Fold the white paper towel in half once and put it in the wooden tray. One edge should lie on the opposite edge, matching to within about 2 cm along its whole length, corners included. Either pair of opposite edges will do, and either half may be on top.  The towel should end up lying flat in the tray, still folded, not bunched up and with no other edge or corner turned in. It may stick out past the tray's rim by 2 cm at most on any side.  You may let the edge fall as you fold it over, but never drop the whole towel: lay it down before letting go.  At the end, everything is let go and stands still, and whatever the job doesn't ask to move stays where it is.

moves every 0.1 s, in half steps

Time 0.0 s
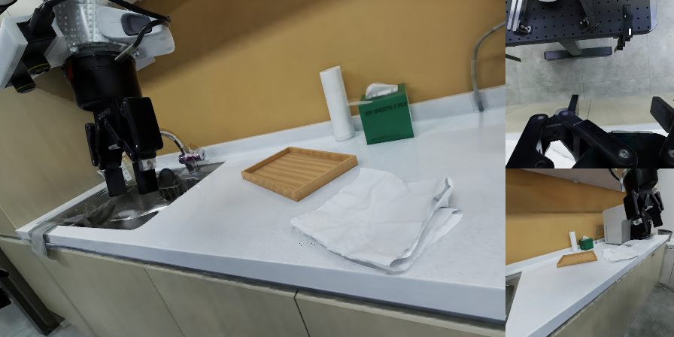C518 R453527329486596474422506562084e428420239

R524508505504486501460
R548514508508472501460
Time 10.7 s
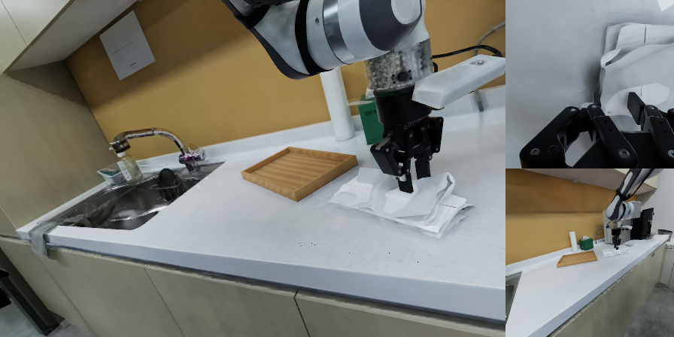C518 R550570361498600501409499458036e476446287

R505522510
R505522510
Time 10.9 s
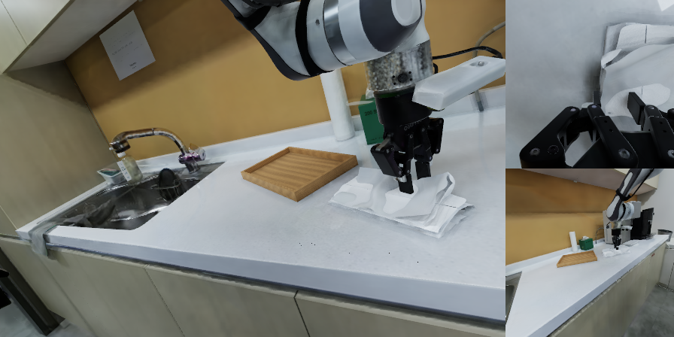C518 R550570361498600501409499458036e476446287

R505520510
R505520510498498495464
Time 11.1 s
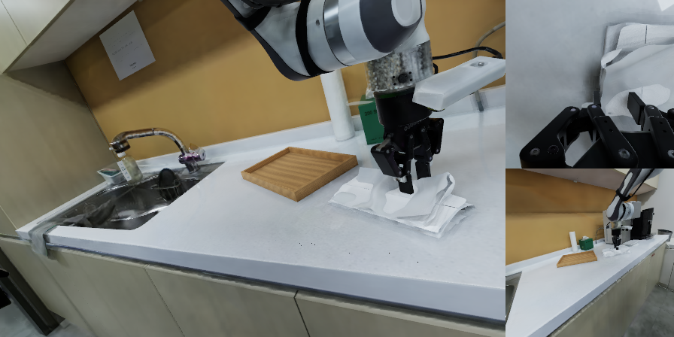C518 R550571361498600501409499458035e476446287

R505520510498498495464
R505520510498498495467
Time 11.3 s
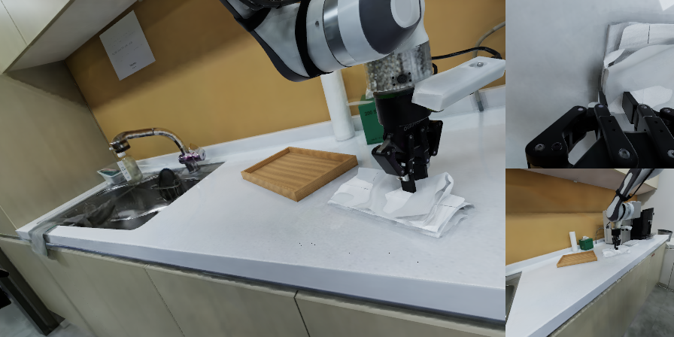C518 R550571361499600501409500458019e476446288

R504518506497498497476
R504516501496498499486
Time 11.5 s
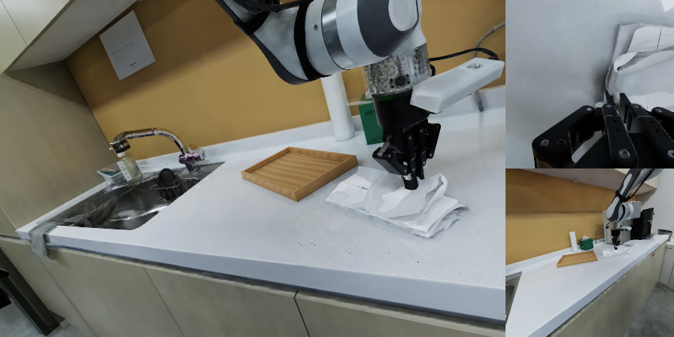C518 R550571362500600501409500458009e476447288

R502514501498498499491
R504510501498500499491
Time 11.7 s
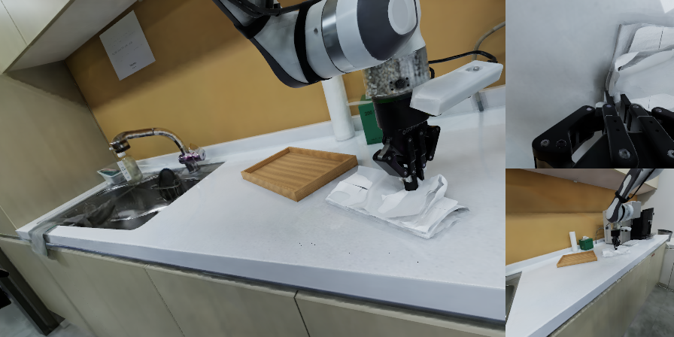C518 R550572362500600500410500457009e476447289

R504506501500500500491
R502502501
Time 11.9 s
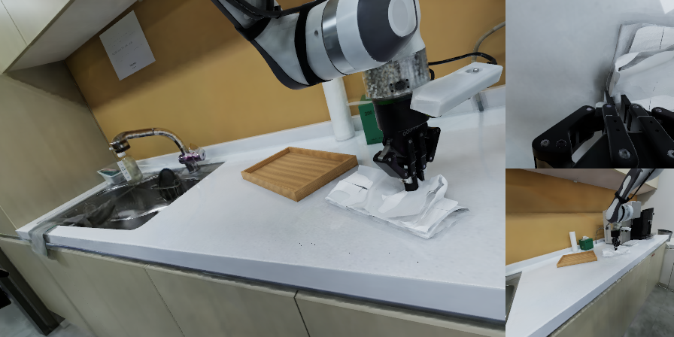C518 R550573362500600500410500457009e476447289

R502500501
hold
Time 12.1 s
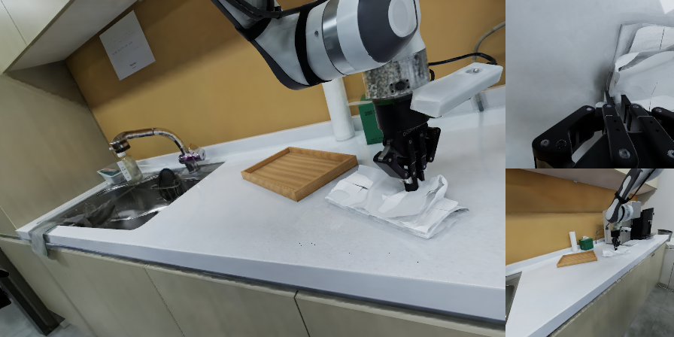C518 R550573362500600500410500457009e476447289

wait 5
R495472496
R488446491
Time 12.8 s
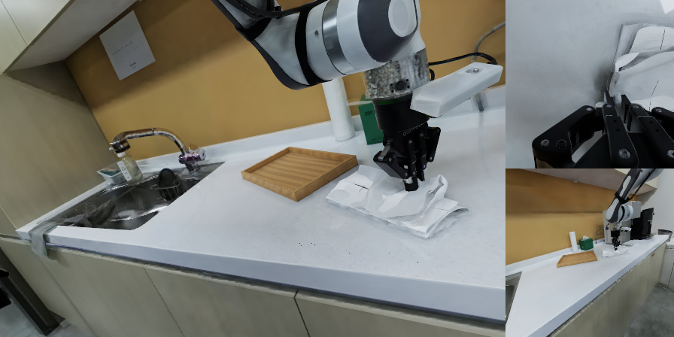C518 R551573362500600500410501457009e476447289

R477414487
R467388479
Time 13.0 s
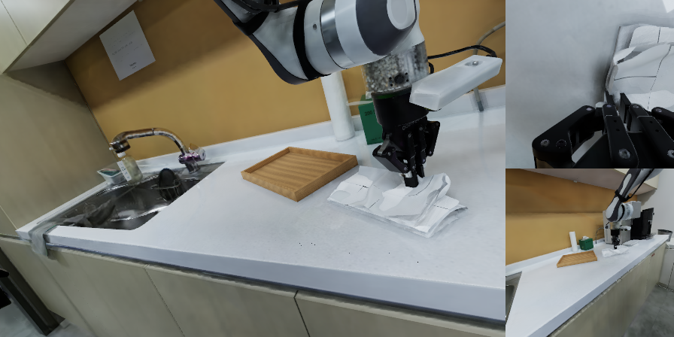C518 R551569363501600501410502457009e475446288

R443366465
R424352452
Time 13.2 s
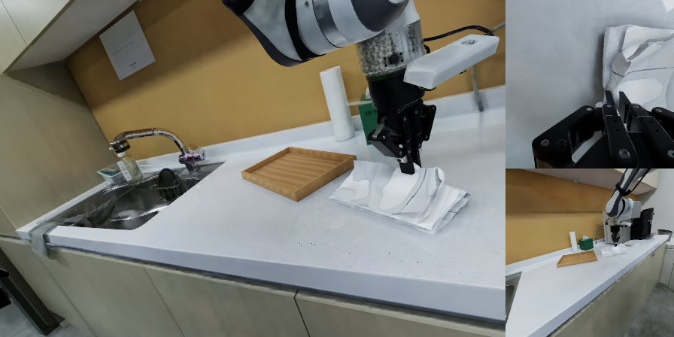C518 R550561363501600502409502458009e473442285

R429384451
R420384446
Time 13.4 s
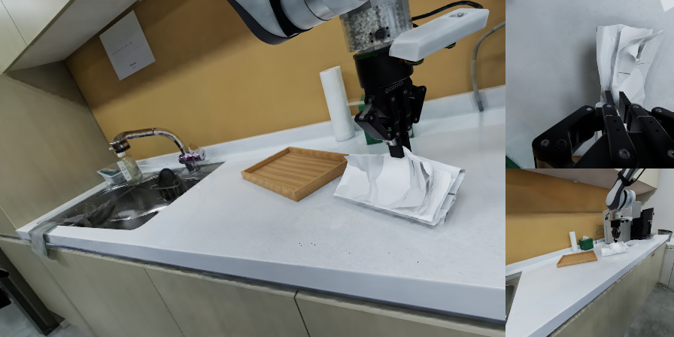C518 R546553361501600502409502458009e469437281

R414384439
R428410447
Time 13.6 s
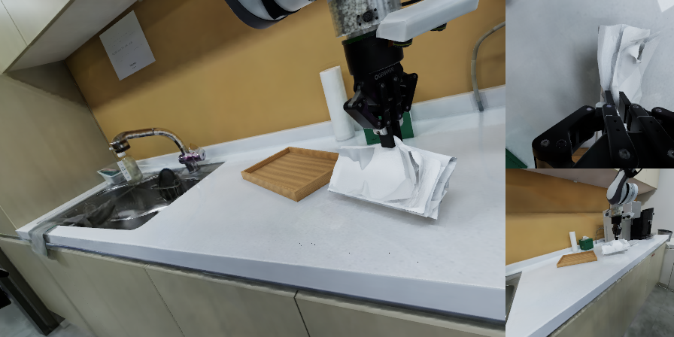C518 R543546359501600502409502458009e466434278

R442434454
R457462462
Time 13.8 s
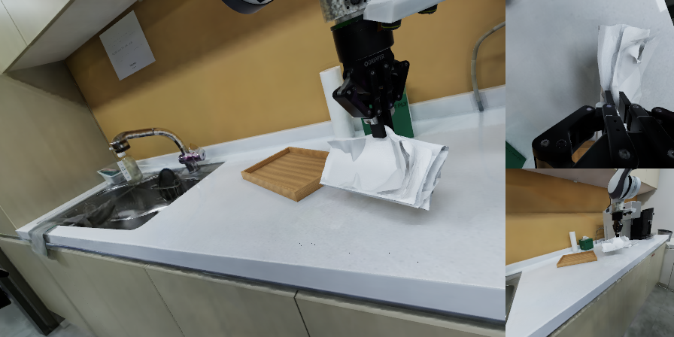C518 R540542358501600502409502458009e463431275

R467480468
R471486474
